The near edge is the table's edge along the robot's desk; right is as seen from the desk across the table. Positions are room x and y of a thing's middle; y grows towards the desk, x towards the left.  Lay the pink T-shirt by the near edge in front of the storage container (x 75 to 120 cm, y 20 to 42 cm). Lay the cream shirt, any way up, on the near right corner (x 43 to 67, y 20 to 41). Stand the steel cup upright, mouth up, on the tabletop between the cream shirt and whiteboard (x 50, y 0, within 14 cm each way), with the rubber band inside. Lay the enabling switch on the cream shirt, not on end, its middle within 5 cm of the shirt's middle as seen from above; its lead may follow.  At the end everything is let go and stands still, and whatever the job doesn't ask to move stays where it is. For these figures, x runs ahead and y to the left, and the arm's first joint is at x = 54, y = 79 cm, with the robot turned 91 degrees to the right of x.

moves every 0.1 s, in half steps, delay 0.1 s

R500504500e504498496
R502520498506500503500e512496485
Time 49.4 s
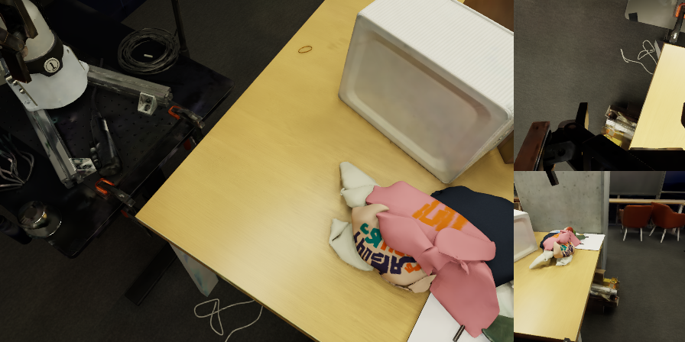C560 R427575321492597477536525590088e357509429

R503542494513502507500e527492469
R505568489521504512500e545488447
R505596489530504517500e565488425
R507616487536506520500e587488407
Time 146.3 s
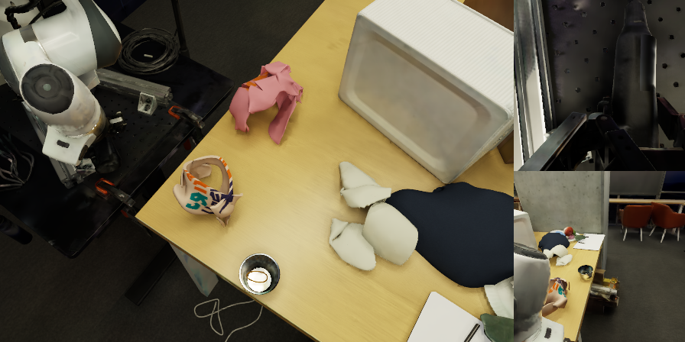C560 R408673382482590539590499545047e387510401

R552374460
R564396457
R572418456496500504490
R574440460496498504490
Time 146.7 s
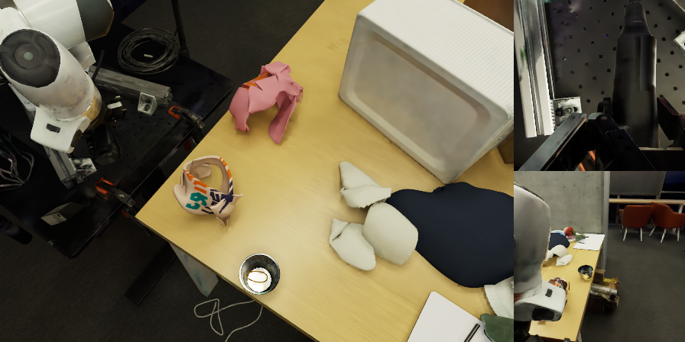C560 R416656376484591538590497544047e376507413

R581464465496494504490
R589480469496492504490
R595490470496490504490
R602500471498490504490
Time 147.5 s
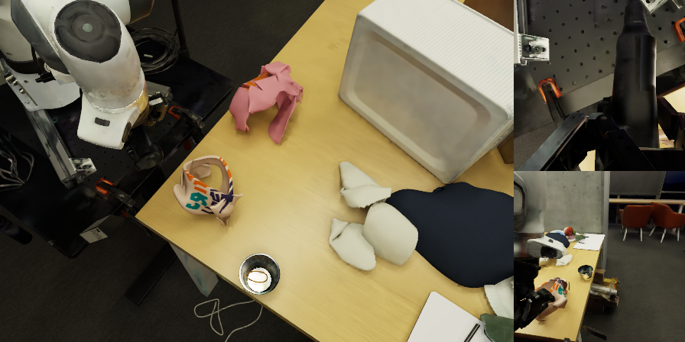C560 R440648366484594529585498553047e383508409

R588514473496492502490
R599514468494490501490
R584514473494492503490
R588516473494492501490
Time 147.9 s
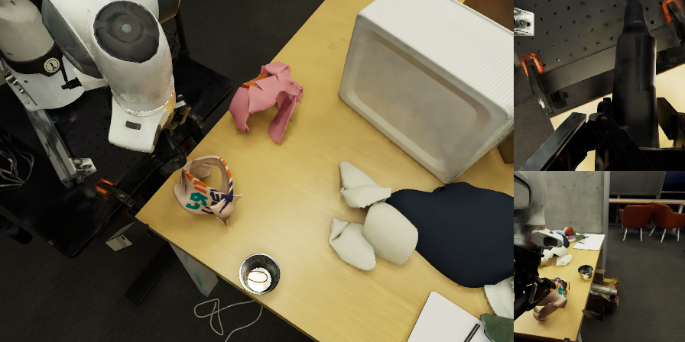C560 R451648363484595527582498557047e390510405

R592518472492492501490
R601518469492490501490
R582518475492494501490
R580532478494494501490
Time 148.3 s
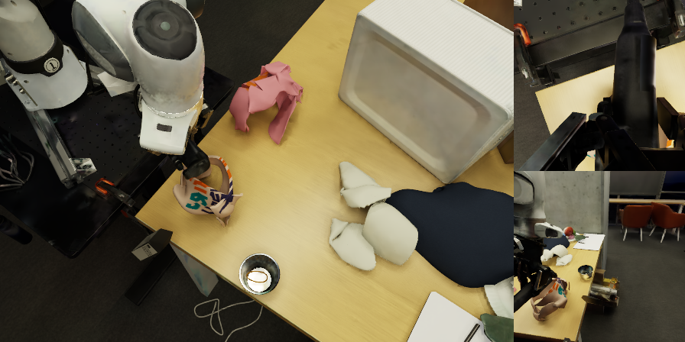C560 R461648359484596523579498561047e395512401

R572542478494494501490
R562542481494496501490
R547550487
R533552493
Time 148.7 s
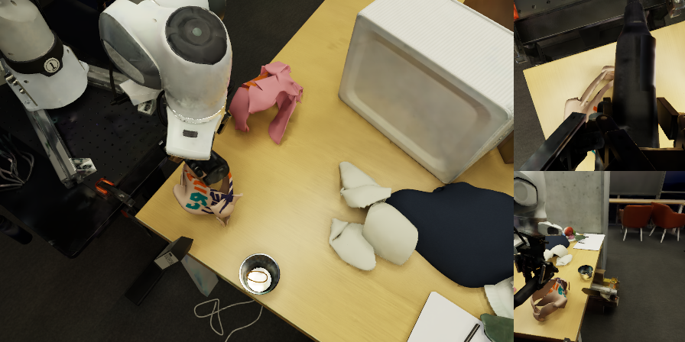C560 R469651357484597521577499564047e401515397

R526552495
R522548498
R520542498
R520538500
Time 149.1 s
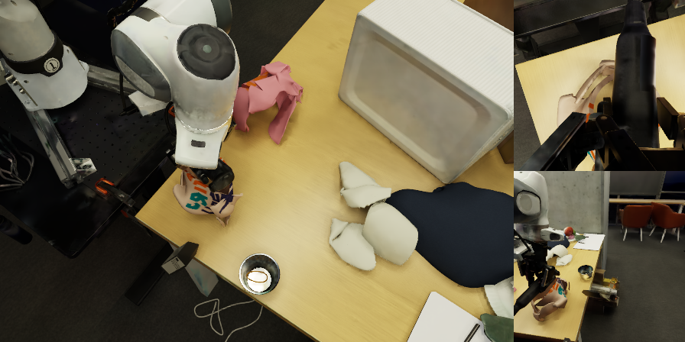C560 R470657356484597521577499564047e404517395

R518534500
R518534500
R518534500
R518530500
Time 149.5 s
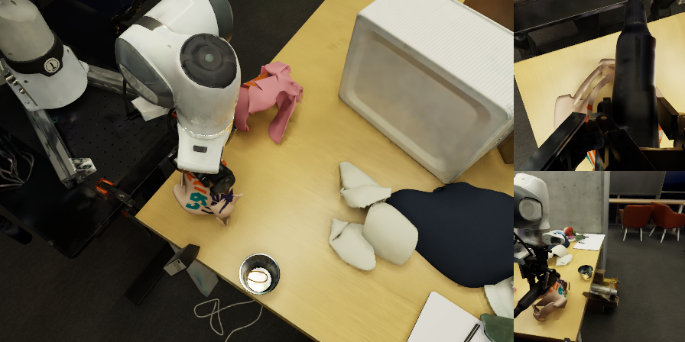C560 R471660356484597521577499564047e406518394

R516526500
R516520500
R516518500
R516516500
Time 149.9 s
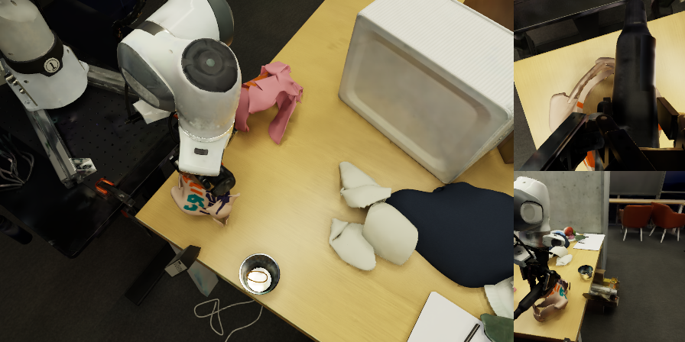C560 R471661356484597521577499564047e407519393

R516516500
R516514500
R512512501
R508506499
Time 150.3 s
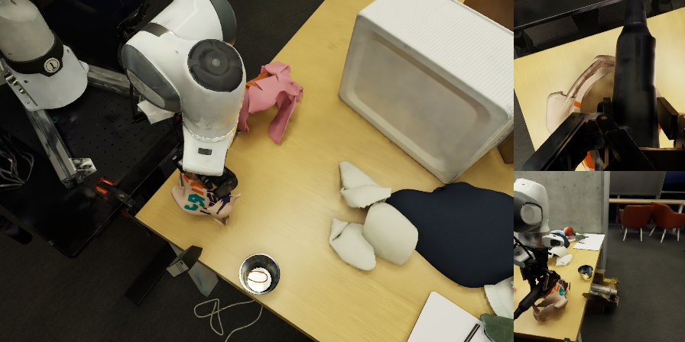C560 R472662356483597520577500564047e408520392

R502504498
hold
R496500498
R496500498
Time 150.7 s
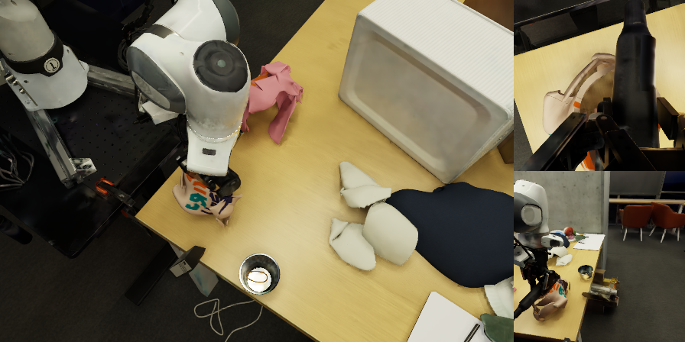C560 R473663356484597519577500564047e409521392

R496500498
R496500498
R496500498
R496500498
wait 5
R498500502500498500514
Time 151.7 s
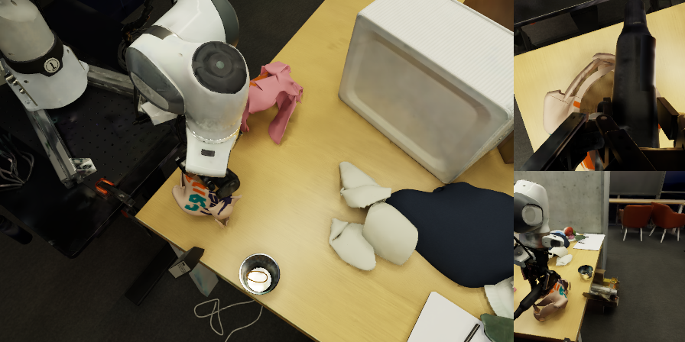C560 R473663356484597519577500563047e409521392

R498500502500498500511
R498500502500498500511
R498500502500500500506
hold
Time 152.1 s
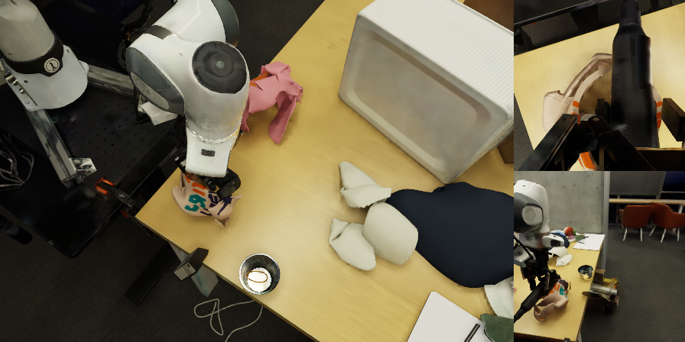C560 R473663356483597519577501564058e409521392

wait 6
R500488502
R500478500
R502462498
R502450496
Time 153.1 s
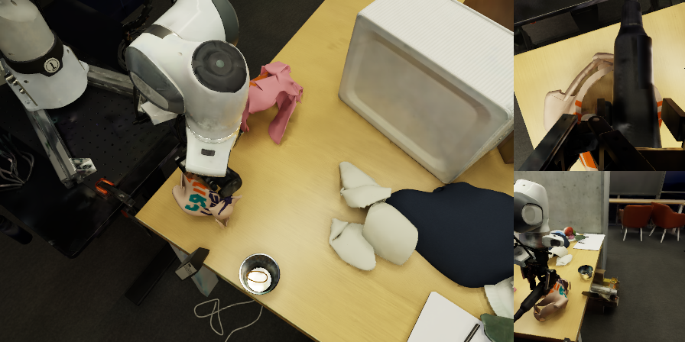C560 R473662356484597519577500564058e408520392

R499428494502500502517
R497414490504500504517
R498390482504500504515
R501376474504500502506
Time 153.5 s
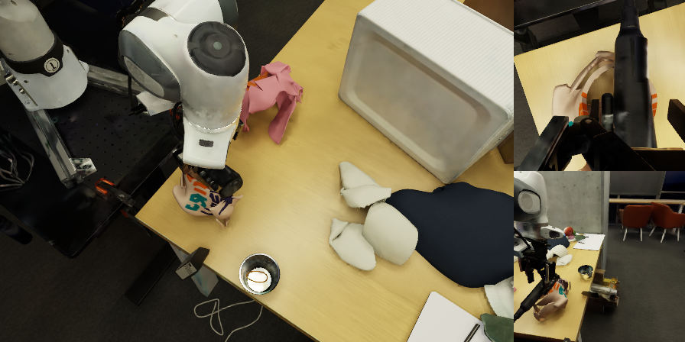C560 R474654354484597518577501564072e405517395

R501364470
R501358470
R502396480
R501436490
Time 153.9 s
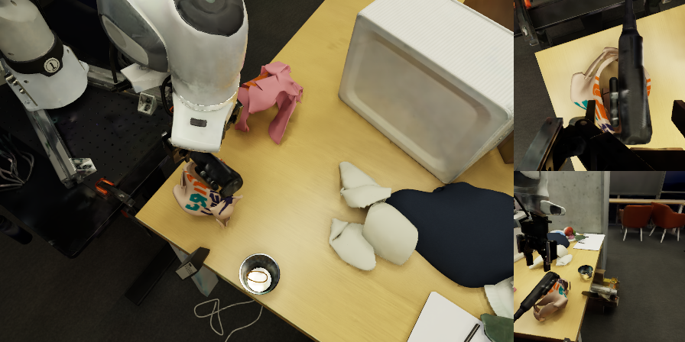C560 R474636350485597518578501563075e399514399

R502472500504496504500
R500492504506496503500
R502496504506496503500
R502496502506498503500
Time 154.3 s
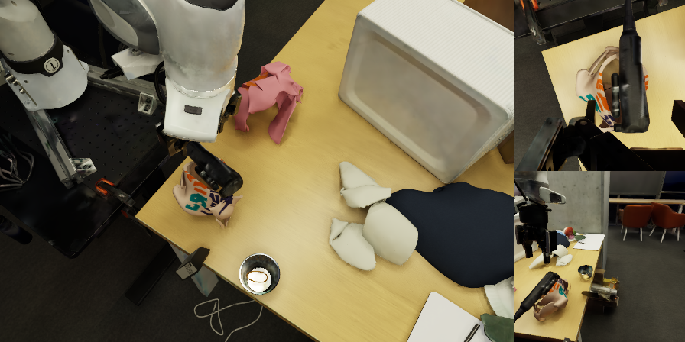C560 R473631349485597518578501563075e397513400

R506496499
R508498499
R508500499
R506502501
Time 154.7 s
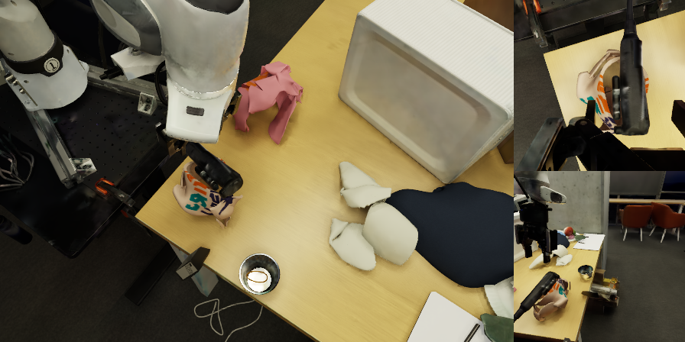C560 R473630349483597519577501564075e397513400

R504502504
R504500504
R502498504
R500498504
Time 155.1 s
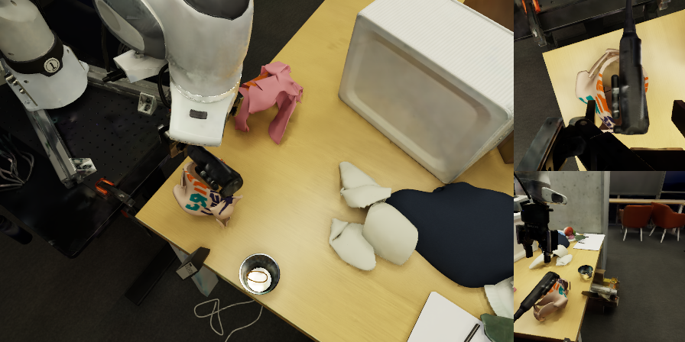C560 R474631349483597520577501564075e398513399

hold
hold
hold
hold
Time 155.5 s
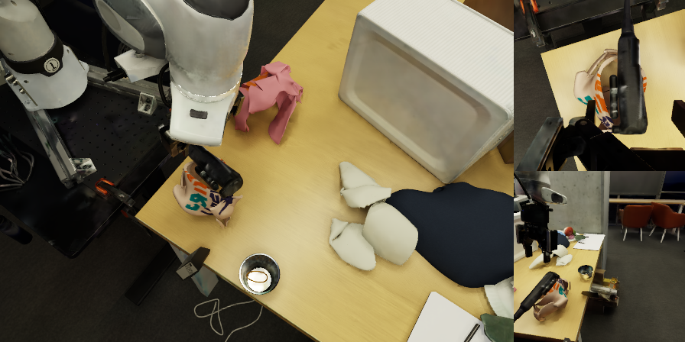C560 R474631349483596520577500564075e398514399

hold
hold
hold
hold
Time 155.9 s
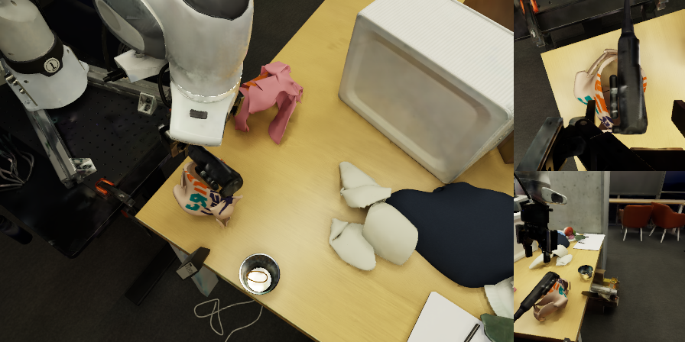C560 R474631349483596520577500564075e398514399

hold
hold
hold
hold
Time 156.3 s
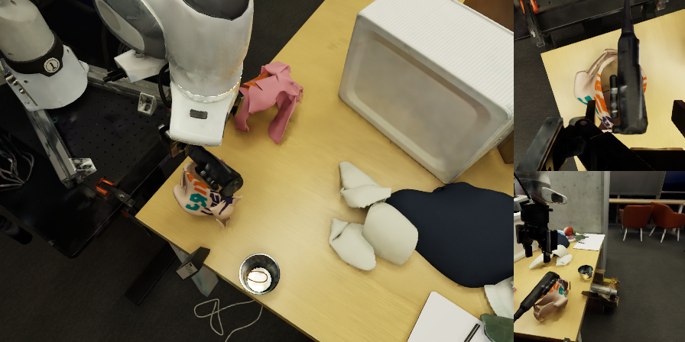C560 R474631349483596520577500564075e398514399

hold
hold
hold
hold
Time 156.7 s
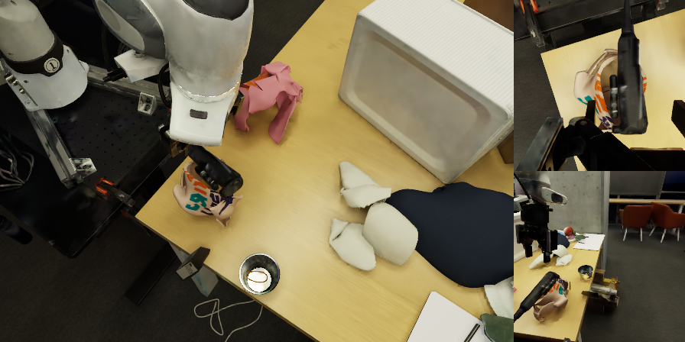C560 R474631349483596520577500564075e398513399

done
